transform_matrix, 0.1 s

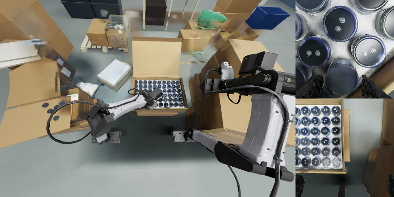R 273 -353 335, 43 3 -90, -1 -100 -4, 94. L 253 -38 73, 15 -16 -98, -73 -68 0, 45. Camera 57 -1 752, 34 -1 -94, -2 -100 1
right matrix: 0.901 -0.009 0.434 0.273 -0.024 -0.999 0.029 -0.353 0.433 -0.037 -0.901 0.335; gripper: 0.094
left matrix: 0.669 -0.729 0.146 0.253 -0.712 -0.685 -0.156 -0.038 0.214 0.001 -0.977 0.073; gripper: 0.045

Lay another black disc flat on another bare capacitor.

right matrix: 0.901 -0.008 0.434 0.273 -0.024 -0.999 0.030 -0.353 0.434 -0.037 -0.900 0.335
left matrix: 0.698 -0.700 0.153 0.251 -0.683 -0.714 -0.151 -0.021 0.215 0.001 -0.977 0.115
